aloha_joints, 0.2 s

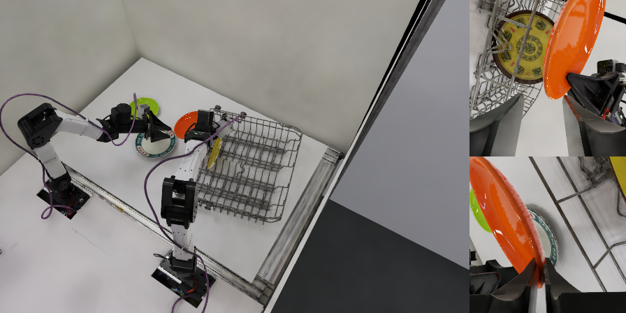R joints 23 106 89 -31 -10 57, 427 -64 177, 54 42 -73, -30 -71 -64, 6. L joints -20 97 43 33 21 -94, 391 60 155, 69 -65 -32, 37 -7 93, 40. Camera -151 -598 1257, 45 28 -85, 53 -85 0
[-0.355, 1.688, 0.759, 0.581, 0.375, -1.647, 0.47, 0.403, 1.843, 1.545, -0.540, -0.173, 0.992, 0.07]

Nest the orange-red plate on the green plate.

[-0.379, 1.797, 0.859, 0.585, 0.378, -1.651, 0.47, 0.403, 1.843, 1.545, -0.540, -0.173, 0.992, 0.00]
